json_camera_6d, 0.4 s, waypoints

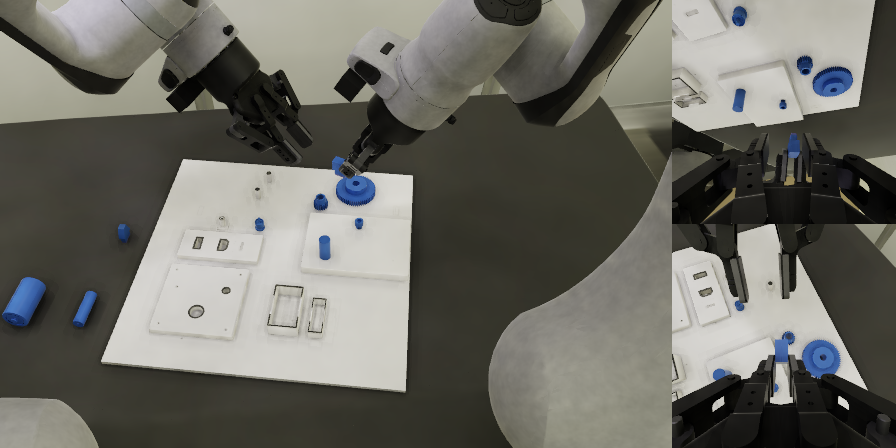R 25 -83 844, -41 40 82, 48 -67 57, 11. L -57 -110 852, 63 68 37, 37 -69 62, 31. Camera 702, 0 -67 -74
{"right": {"position": [0.025, -0.083, 0.844], "rotation": [-0.774, -0.627, -0.088, 0.479, -0.670, 0.567], "gripper": 0.011}, "left": {"position": [-0.057, -0.110, 0.852], "rotation": [-0.678, 0.253, 0.690, 0.373, -0.690, 0.620], "gripper": 0.031}}

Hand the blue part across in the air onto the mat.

{"right": {"position": [0.005, -0.084, 0.845], "rotation": [-0.809, -0.568, -0.151, 0.364, -0.685, 0.631], "gripper": 0.000}, "left": {"position": [-0.052, -0.109, 0.850], "rotation": [-0.692, 0.257, 0.675, 0.361, -0.687, 0.631], "gripper": 0.031}}
